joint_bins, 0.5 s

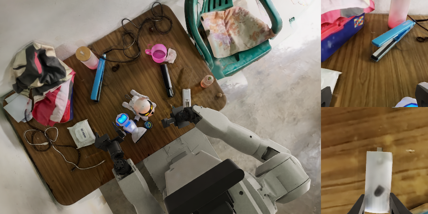R joints 18 -24 23 119 50 -38 74, 301 -72 52, 7 38 -92, 98 -18 0, 26. L joints -32 3 2 -125 5 27 0, 436 238 167, 91 -1 -41, 0 -100 3, 90. Camera 306 6 1314, 7 -4 -100, -52 -85 0

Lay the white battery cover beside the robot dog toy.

127 139 129 116 137 136 127 0 128 128 128 128 128 128 128 253
